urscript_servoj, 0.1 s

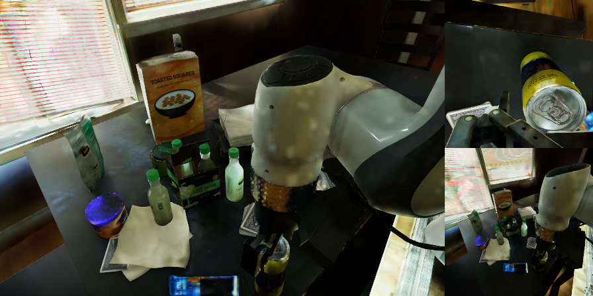R joints 11 6 27 -161 -11 166 53, 282 236 119, 0 0 -100, 7 100 0, 88. Camera 178 490 560, 51 -62 -60, -79 -61 -4
servoj([0.1854, 0.0968, 0.4645, -2.8160, -0.1917, 2.8958, 0.9165])
rq_move(0)

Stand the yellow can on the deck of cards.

servoj([0.1805, 0.0997, 0.4666, -2.8144, -0.1931, 2.8974, 0.9177])
